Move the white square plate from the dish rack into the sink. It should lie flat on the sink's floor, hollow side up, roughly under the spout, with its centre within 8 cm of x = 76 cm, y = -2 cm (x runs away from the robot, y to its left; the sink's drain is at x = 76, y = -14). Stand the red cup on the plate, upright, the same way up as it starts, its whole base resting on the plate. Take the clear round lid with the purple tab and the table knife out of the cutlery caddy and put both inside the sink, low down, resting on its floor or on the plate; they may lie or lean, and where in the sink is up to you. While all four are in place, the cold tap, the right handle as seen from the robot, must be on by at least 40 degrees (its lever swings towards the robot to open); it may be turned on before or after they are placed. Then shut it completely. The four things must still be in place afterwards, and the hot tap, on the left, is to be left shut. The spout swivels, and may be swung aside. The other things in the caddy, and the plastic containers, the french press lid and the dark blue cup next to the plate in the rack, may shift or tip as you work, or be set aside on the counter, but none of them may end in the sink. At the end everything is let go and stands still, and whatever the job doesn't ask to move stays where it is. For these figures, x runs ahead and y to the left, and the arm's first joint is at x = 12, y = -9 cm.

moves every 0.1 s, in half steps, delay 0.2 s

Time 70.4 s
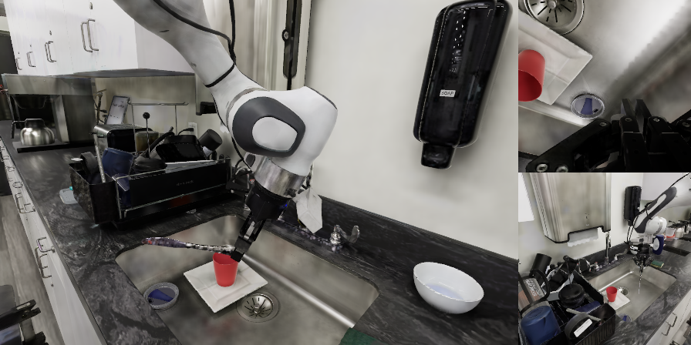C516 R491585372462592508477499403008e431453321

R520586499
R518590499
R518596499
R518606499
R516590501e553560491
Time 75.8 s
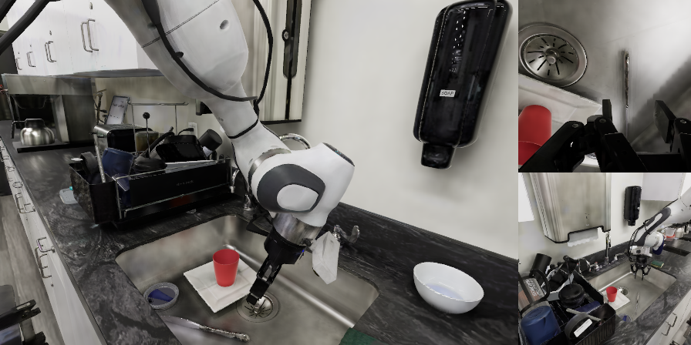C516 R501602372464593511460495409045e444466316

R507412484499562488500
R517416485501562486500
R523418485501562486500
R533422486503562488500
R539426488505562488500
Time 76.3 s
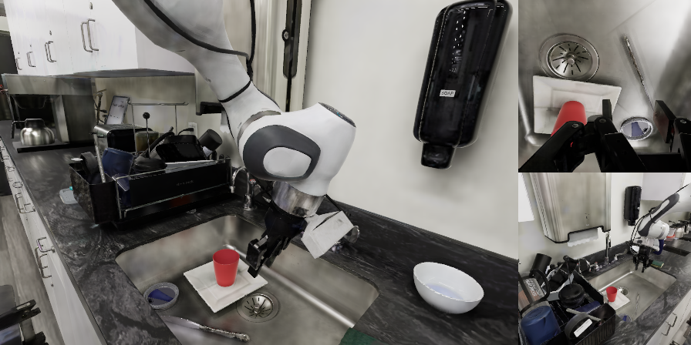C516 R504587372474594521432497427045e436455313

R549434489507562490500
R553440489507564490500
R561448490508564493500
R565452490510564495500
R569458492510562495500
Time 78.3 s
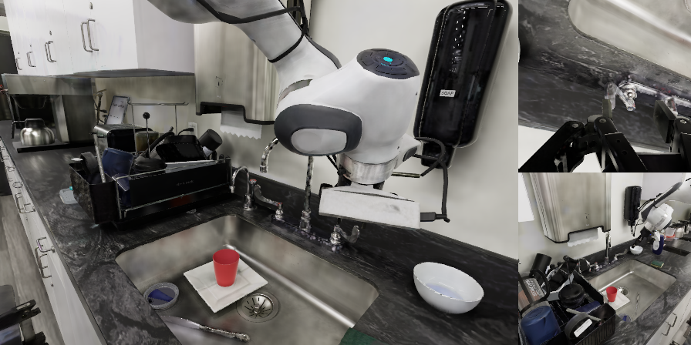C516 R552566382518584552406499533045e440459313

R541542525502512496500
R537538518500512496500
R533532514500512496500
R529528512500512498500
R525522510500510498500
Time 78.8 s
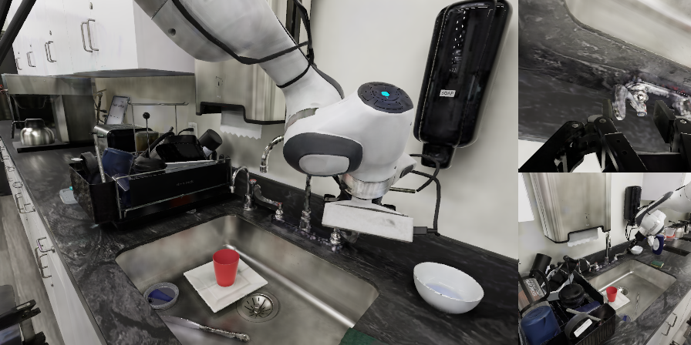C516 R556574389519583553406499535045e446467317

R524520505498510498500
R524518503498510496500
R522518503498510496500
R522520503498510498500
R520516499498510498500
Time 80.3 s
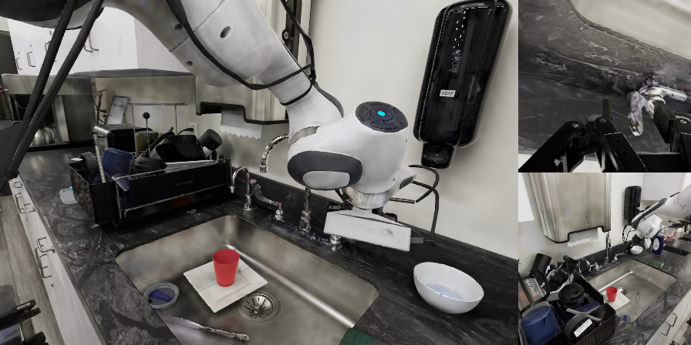C516 R560579392522583552408500539045e448474320

hold
R496500500
R496500500
R496500500
R496500500
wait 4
R498496500
R476496499500510500482
R456496497500518500482
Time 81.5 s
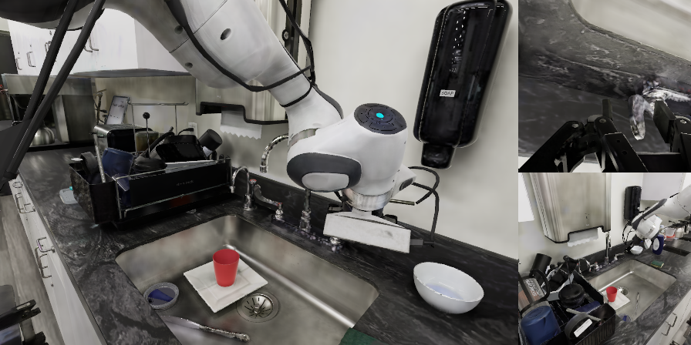C516 R560580391522583551408500539045e448473320

R432496502500528500485
R413492507502532502495
R428488506502524504500
R423488515502522504500
R430486524502520504500
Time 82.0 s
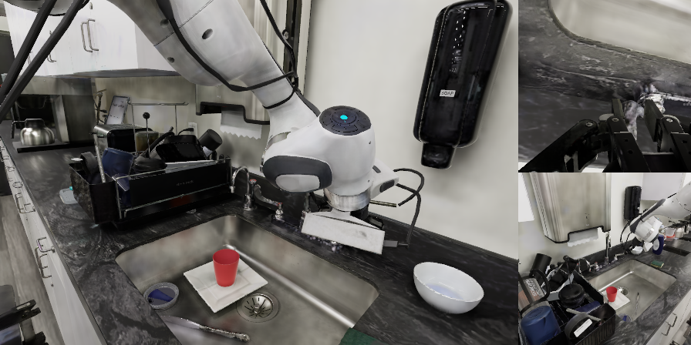C516 R553581391532583546416503554027e444469323

R434488528504520504500
R448488525504514504500
R456488525504512504500
R466486524504512504500
R470488524504512502500
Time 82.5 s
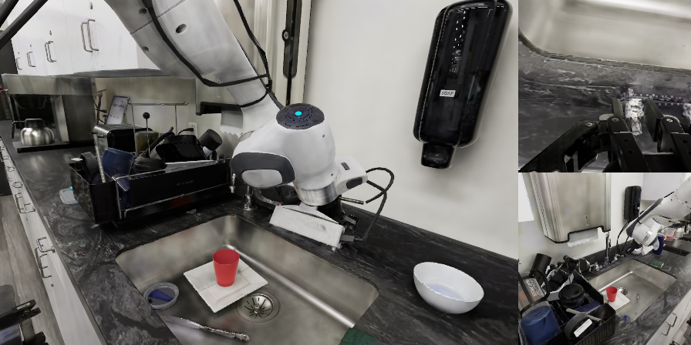C516 R544581393536583542422502563027e439464326

R474488524502510502500
R474488524502508502500
R477488523502508502500
R477488523504510502500
R481488519504508502500
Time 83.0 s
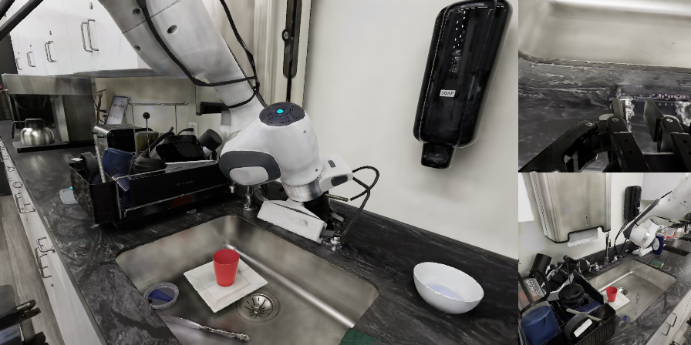C516 R541581396539583540427502568027e437463328

R485488515
R491488511
R494488508
R494488508
R494490506
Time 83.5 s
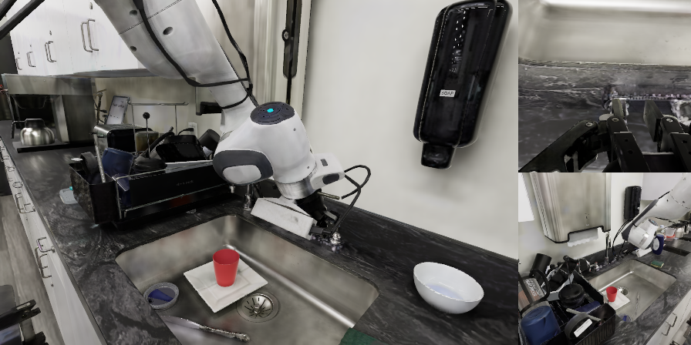C516 R539580398540583539429501570027e435462330

R494496504
R496500502
R496502502
R496502502
R496502502
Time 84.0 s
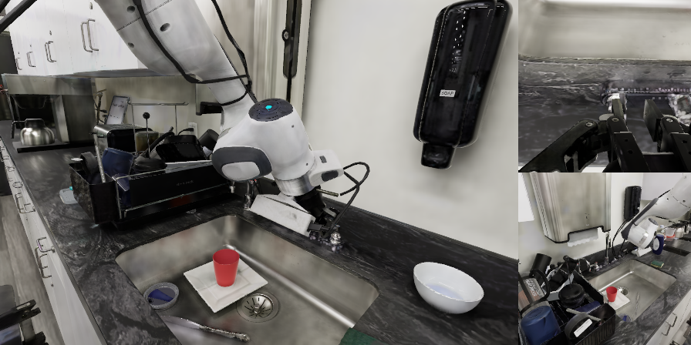C516 R539579398541582539429501571027e434461330

hold
hold
hold
hold
hold
R513502487500490500500
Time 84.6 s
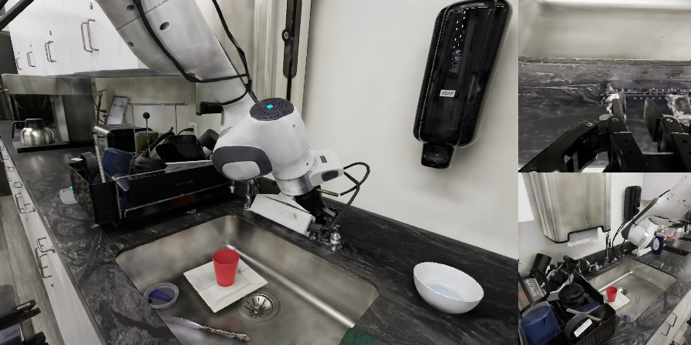C516 R538579398540583540429500570027e435461329

R528502476500482500500
R546502465498474500500
R565496460500468498500
R578494469500464496500
R586496477502464494500
R575500489502474492500
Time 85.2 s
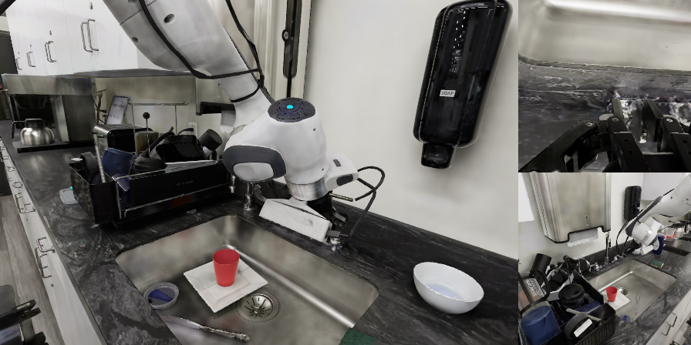C516 R542579393531584544421498561027e437462326

R578506497503476490500
R576508505501476490500
R578508507501476490500
R570508504501482490500
R568510502502486492500
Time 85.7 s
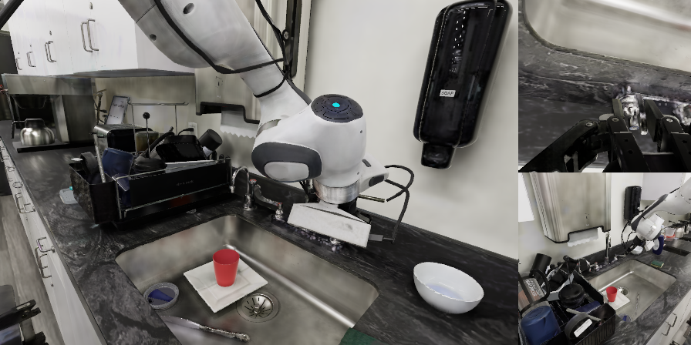C516 R549578391524584548412497548027e442465321

R564510502502486492500
R564510502500486492500
R564510500501486490500
R562512500501488490500
R562512498501488490500
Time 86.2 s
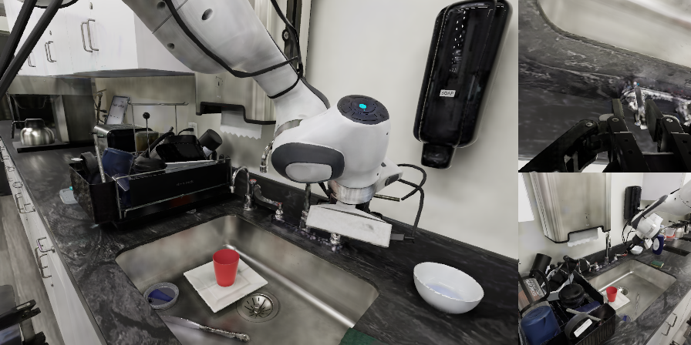C516 R553578392520584551409496542027e445469321

R558512498500490492500
R552512495500492492500
R549512493501494490500
R543512491501496490500
R539512490498496492500
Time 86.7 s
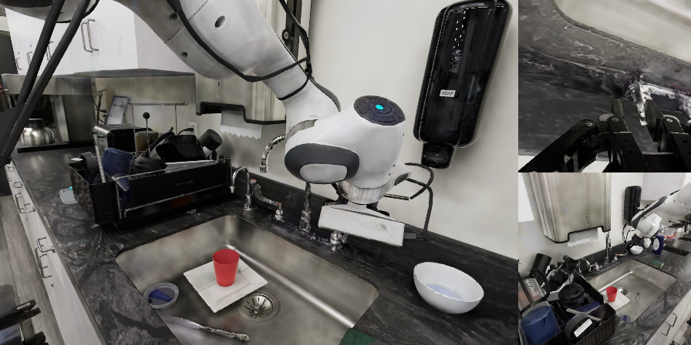C516 R556578393518584552408496538027e447472321

R539512490498496492500
R537512488498496492500
R533512490500498492500
R525512489
R517508491
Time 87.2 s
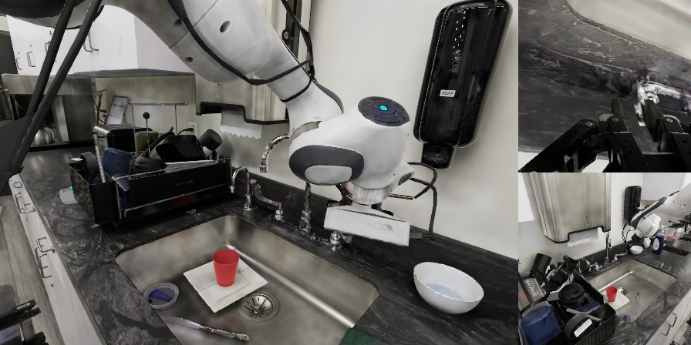C516 R559578393519583552407499536027e448473321

R510504495
R508502494
R508502494
R508502494
R508502494
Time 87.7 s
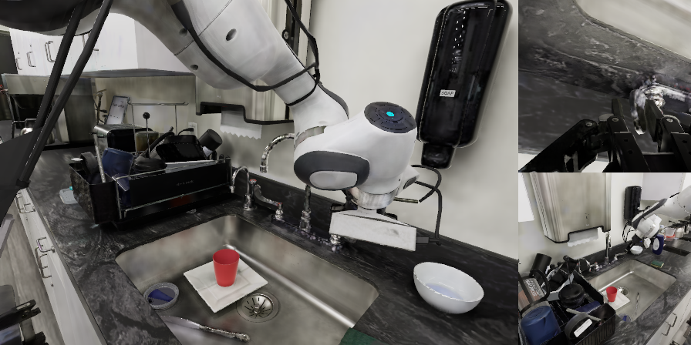C516 R560579393519583553406499535027e449475320

R508502494
R508502494
R508502494
R508502494
R508502494
R508502494
R501496490498506498518
R491492485498510498518
R484468471498510498515
R470444464498508500506
R451412457
R437388450
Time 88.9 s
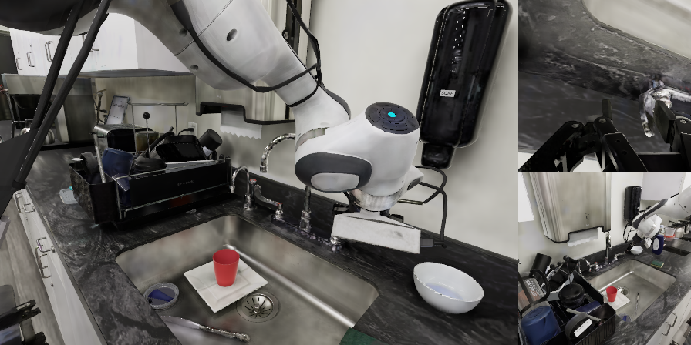C516 R562578389521583552407500538045e448473318

R415368449
R395362449
R400398464502502506500
R398410466502502508500
R398416468502502508500
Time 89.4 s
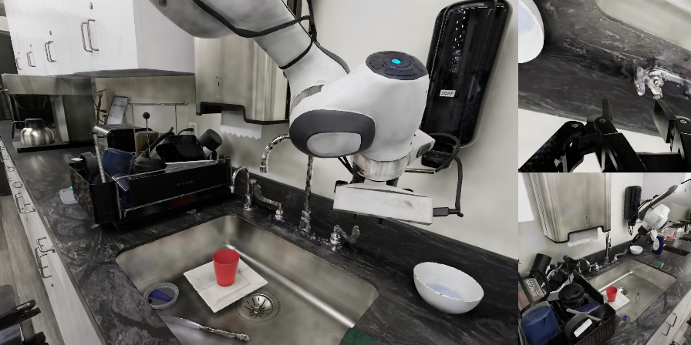C516 R558558381524582551408504538045e441460314

R413438477502502508500
R429456484502502508500
R440474492504504508500
R450486497504504506500
R456490499504504506500
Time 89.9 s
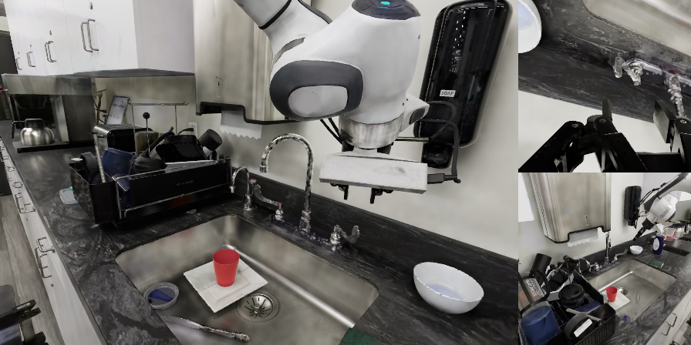C516 R551549378523583551407503537045e432451311

R460488500504504506500
R466486500
R472488500
R480494501
R490500501
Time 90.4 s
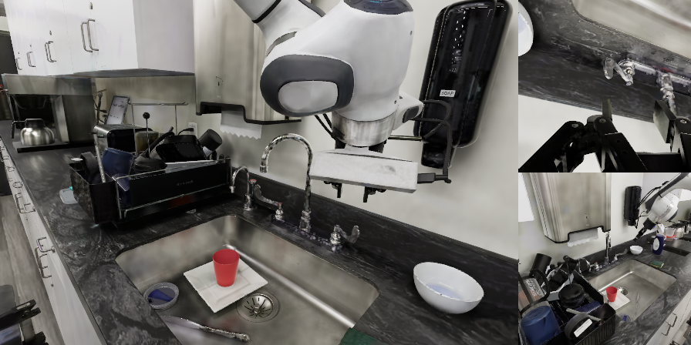C516 R547548377522583552408501539045e430449310

R498504504
R504506504
R506504504
R508502502
R508502502
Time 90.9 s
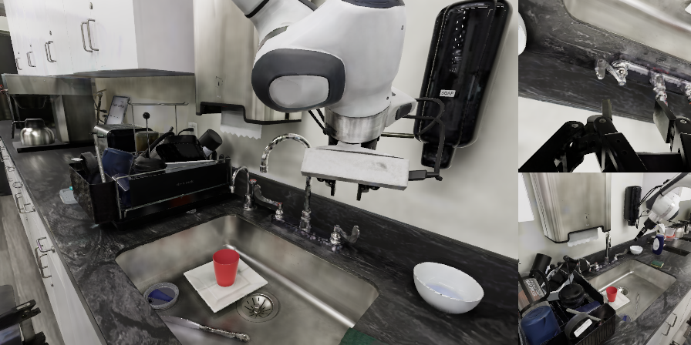C516 R544547377521583552408500538045e428447310

R508502502
R508502502
R508502500
R510502501
R510502501
R508502500
R506502500
R504502500
hold
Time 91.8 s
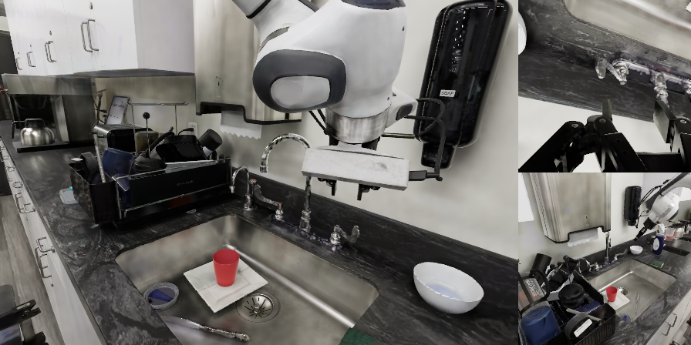C516 R545548377522583552408500539045e428448310

hold
hold
hold
hold
hold
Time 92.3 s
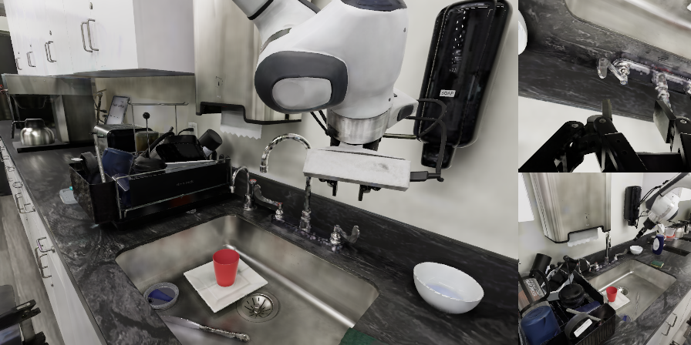C516 R546548378522583552408500539045e429448310

done
